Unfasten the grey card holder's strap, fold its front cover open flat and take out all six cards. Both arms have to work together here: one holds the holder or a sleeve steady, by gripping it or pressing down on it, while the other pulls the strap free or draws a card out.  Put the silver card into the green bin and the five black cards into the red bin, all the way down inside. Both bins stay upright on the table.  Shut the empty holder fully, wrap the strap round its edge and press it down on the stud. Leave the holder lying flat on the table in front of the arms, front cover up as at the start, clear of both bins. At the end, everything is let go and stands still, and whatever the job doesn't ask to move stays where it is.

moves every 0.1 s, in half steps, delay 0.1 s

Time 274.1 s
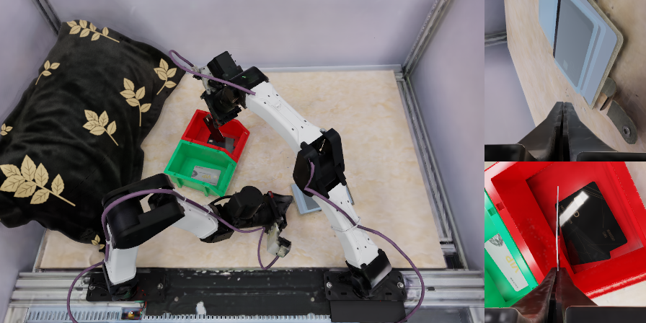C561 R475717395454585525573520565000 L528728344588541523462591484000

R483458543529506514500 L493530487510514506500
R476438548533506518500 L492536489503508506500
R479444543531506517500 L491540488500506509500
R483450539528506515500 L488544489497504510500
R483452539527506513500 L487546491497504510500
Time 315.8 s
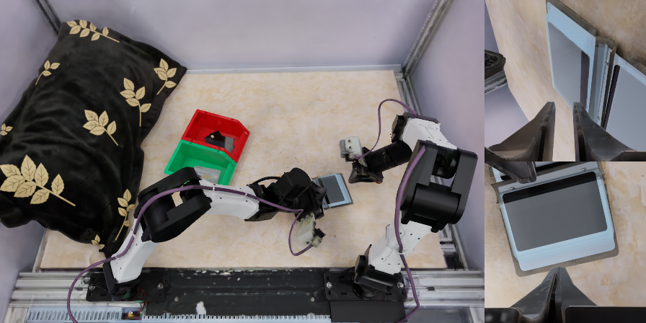C561 R566727357431572499501503600000 L551732350581558514443582490013

R488512514
R490510515506502501500
R486510513
R484510512
R484510512
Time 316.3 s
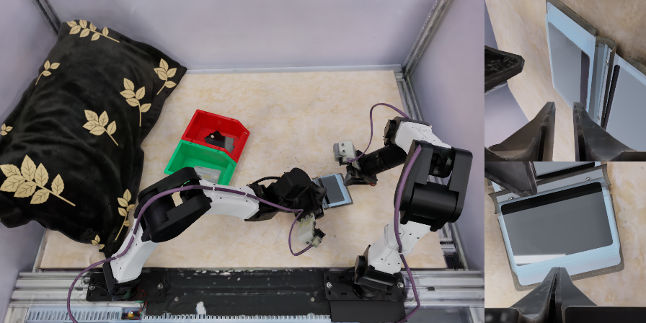C561 R564730357431573498500503600000 L551732350581558514443582490013

R486510513
R489506512
R492500514
R495498513
R496496511
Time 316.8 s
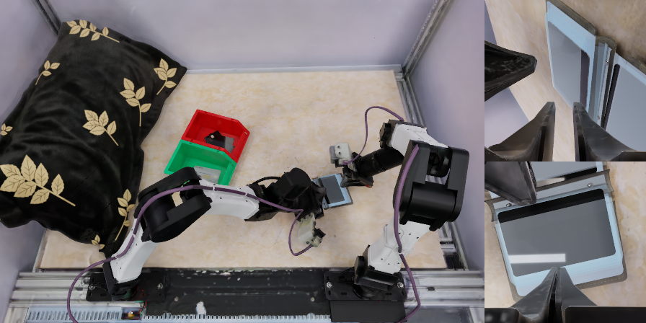C561 R562732357432573499501502600000 L551732351580558515443582490013

R494496510
R494496510
R495496509
R496496507
R498496503
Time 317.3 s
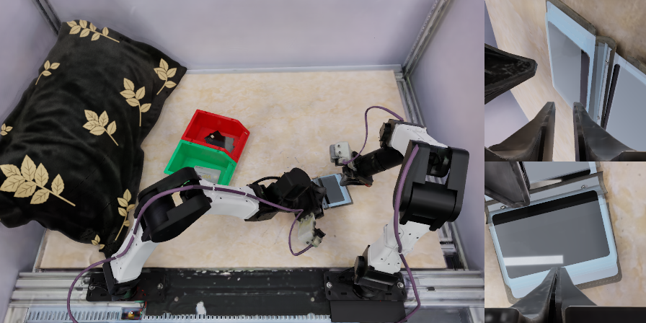C561 R562732359431572500502501600000 L551732351580558515443582490013

hold
hold
hold
R499506502 L498508508
R499512502 L495518513499498497500
R499512502 L496518511
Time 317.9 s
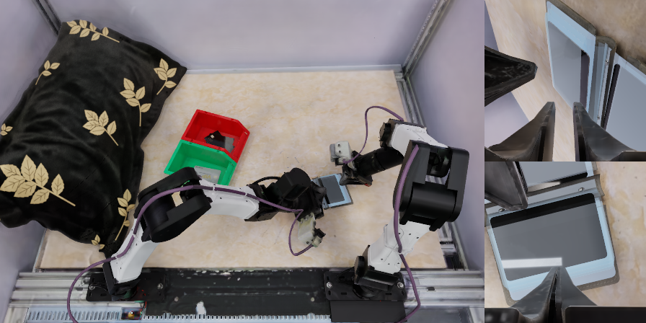C561 R562732359430572501502500600000 L551732351581557515444582490013

R501516498 L493520512500498496500
R501518498 L491520513
R500520496 L491520513500500496500
R500520496 L490522510
R503524495 L491518504
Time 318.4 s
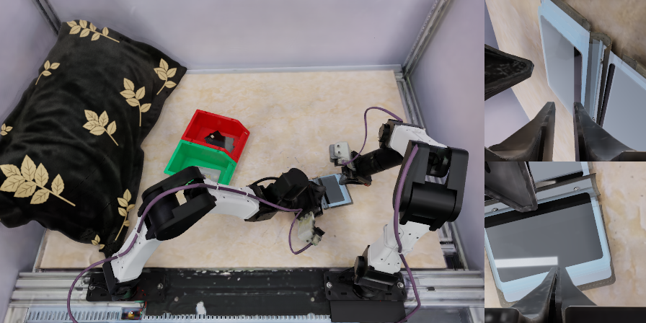C561 R562733360431572502502498600000 L551735354582555517446584490013

R505528496 L492514498
R505532496 L494510494
R506530494493500501500 L494510494
R504526493493498501500 L494510494
R504522493494498499500 L497506496
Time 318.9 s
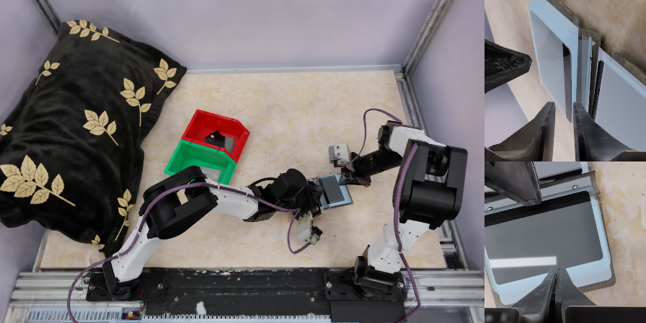C561 R562734360431572502502498600000 L550736354582555517446584490013

R504518493
R506518494
R504518493
R504516493
R505512496
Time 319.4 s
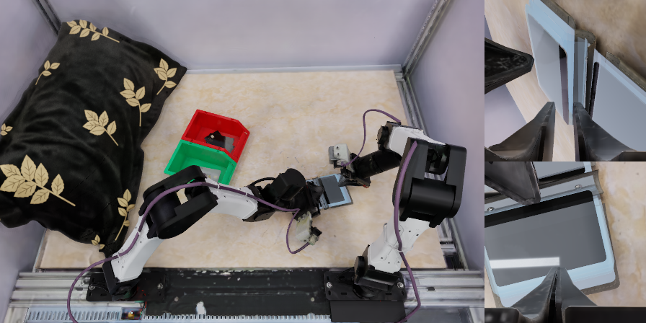C561 R562735360430572502502500600000 L550736353582555516446584490013

R505512496
R505512496
R503510495
R505510496
R503510495
R503510495
R503510495
R505510496
R505510496
R503510495 L503502502
R503510495 L508506502
R503510495 L514508503
R505510496 L520506504
R503510495 L521494507
R503510495 L516492504
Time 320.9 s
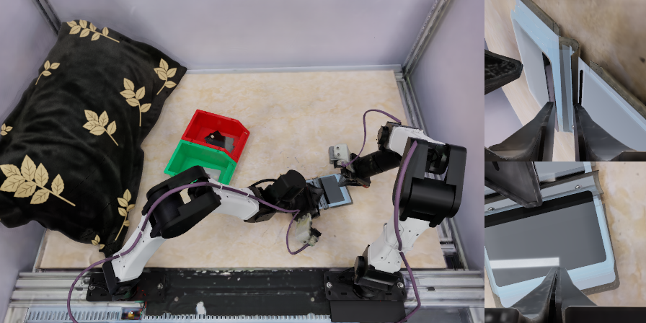C561 R562735360430572502502499600000 L551739354582556515445583490013

R503510495 L512490502
R505510496 L511490501
R505510496 L511490501
R503510495 L511490501
R503510495 L511490501
R503510495 L508490502
R505510496 L503494502
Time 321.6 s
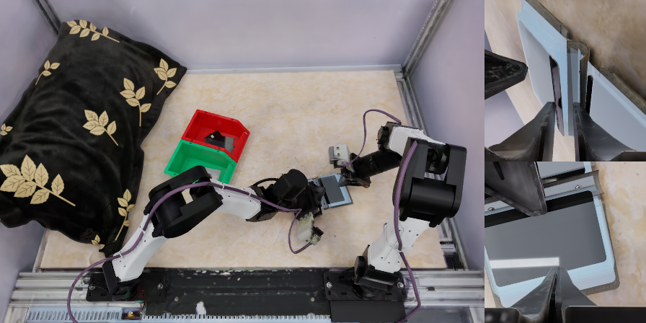C561 R562735360430572502502499600000 L553738354582554516446584490013

R505510496
R505510496 L496504500
R503510495
R503510495
R503510495
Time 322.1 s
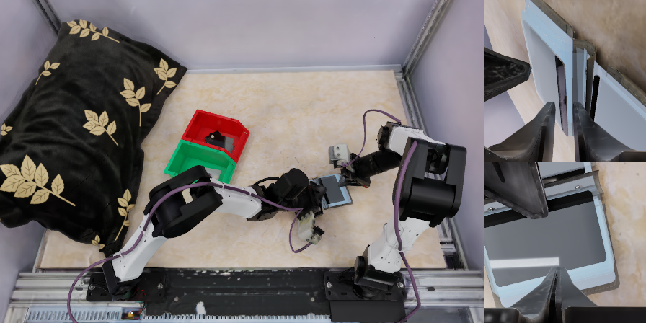C561 R562735360430572502502499600000 L552738355582555516446584490013

R505510496
R503510495 L498500499498500499495
R503510495 L498500499498500499495
R502510497 L498500499500500500495
R505510496 L499498497501500498495
R505510496 L501498498501500498495
R505510496
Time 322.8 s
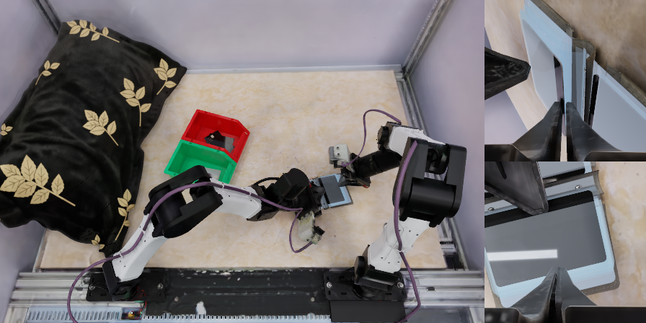C561 R562735360430572502502499600000 L552738355582555516446583490003

R503510495
R503510495
R503510495 L500500500501500498507
R505510496 L500500500
R505510496 L499498502
R505510496
R503510495
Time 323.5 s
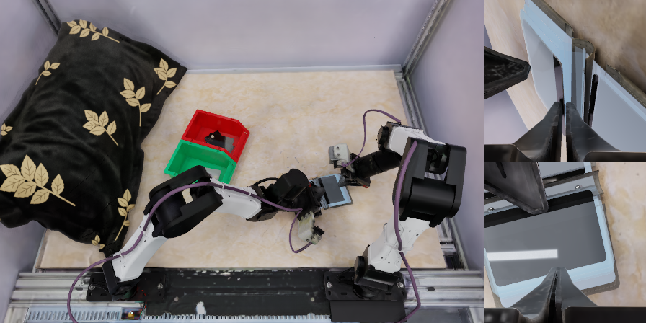C561 R562735360430572502502499600000 L552738354582555516446584490003

R503510495
R503510495
R505510496
R505510496
R505510496
R503510495
R503510495
R503510495
R505510496 L495498497499500497504
R505510496 L490498497501500494500
R503510495 L484498496501500489500
R503510495 L482496495501500489500
R503510495 L479494493501500489500
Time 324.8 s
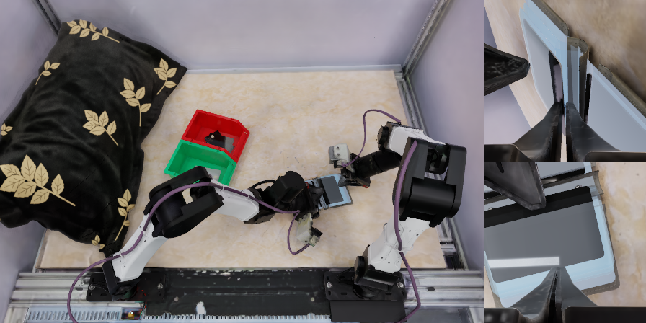C561 R562735360430571502502499600000 L551738354585550517451587491003

R505510496 L479492493499502493500
R505510496 L476492494498502495500
R505510496 L478490495496502495500
R505510496 L478490495496502495500
R505510496 L478488495496502495500
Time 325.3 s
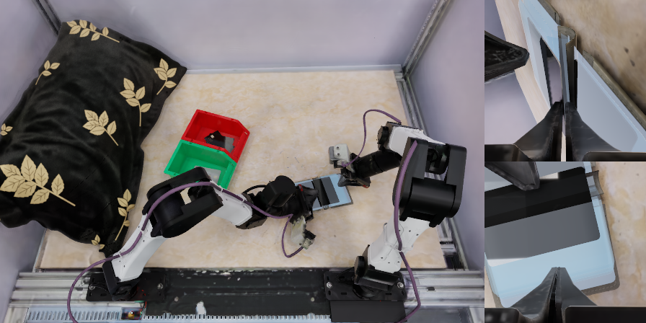C561 R562735360430571502502499600000 L548738353587545518455589493002

R505510496 L482488495
R503510495 L489488496
R503510495 L495490497
R505510496 L497490498
R505510496 L497490498
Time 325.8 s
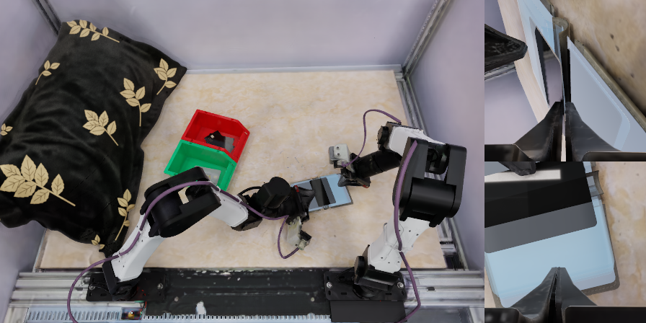C561 R562735360430571501502499600000 L546738353588544518456590493002

R505510496 L498490499
R503510495 L500490500
R503510495 L501490498
R505510496 L503492499
R505510496 L503492499
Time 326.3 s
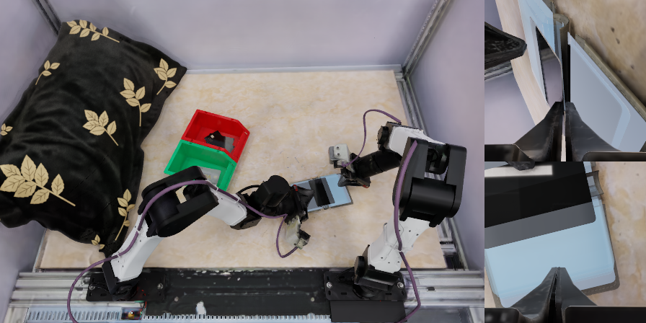C561 R562735360430571502502499600000 L545738352587545517455589491002

R505510496 L503494499
R505510496 L504494500
R505510496 L504494500
R505510496 L504494500
R503510495 L503494499
R503510495 L504494500
R503510495 L504494500
R505510496 L503496499
R505510496 L503496499
R505510496 L502496501
R505510496497500498504 L488490498
R505510496 L473484494
R505510496 L465476492
R503510495 L463470496
R502482497 L470464501
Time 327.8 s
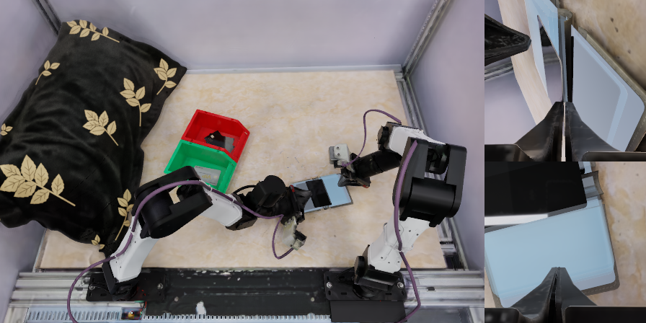C561 R561735360430571502502499600000 L541734351588545516456589491002

R501454498 L473462503
R503448499 L478480502502498501504
R503446502 L481506501
R505450503 L482530499499498511500
R504452500 L484540500498498512500
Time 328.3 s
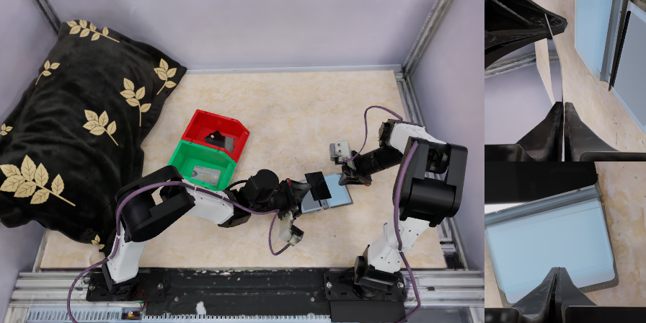C561 R561732359429571499502503600000 L540724351590540517461592493001

R505452503505500496500 L486538501499498511500
R506456506507500495500 L486536501499498511500
R505462507507500495500 L486536501497498510500
R505466507507500495500 L487532502498498508500
R507468508507500495500 L491524504499498506500
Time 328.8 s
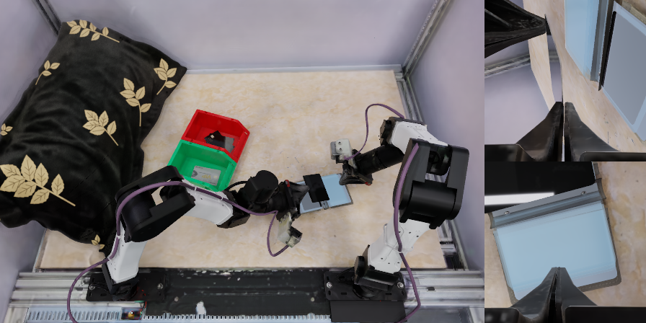C561 R561730358429571499502504600000 L539726351589542516459591492001

R507468508507500495500 L496520503
R507468508507500495500 L497516501
R505472507506500497500 L499514502
R503484504 L499508502
R501496498
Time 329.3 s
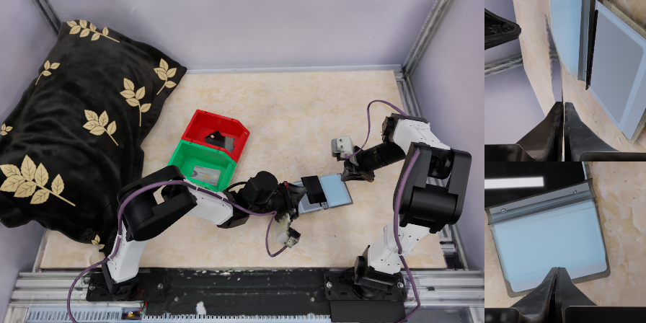C561 R562726360430572501502500600000 L538729351588544516457590491001

R501504498
L502496501
L502496501
hold
hold
